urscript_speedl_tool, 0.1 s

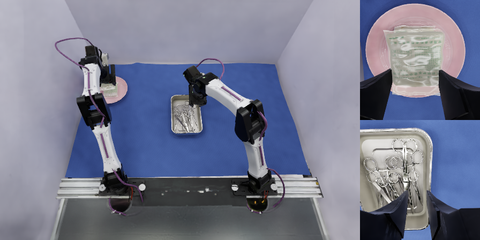R 98 862 579, -2 92 39, 100 0 4, 33. L -390 870 716, -4 88 46, 99 -1 11, 73. Camera 952, 1 87 49, 100 -2 0

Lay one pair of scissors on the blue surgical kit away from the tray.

speedl(in_tool([0.008, -0.020, 0.012, -0.03, 0.01, 0.03]), a=5) # right
rq_move(165) # right
speedl(in_tool([-0.022, 0.002, 0.022, -0.04, -0.10, -0.01]), a=5) # left
rq_move(163) # left
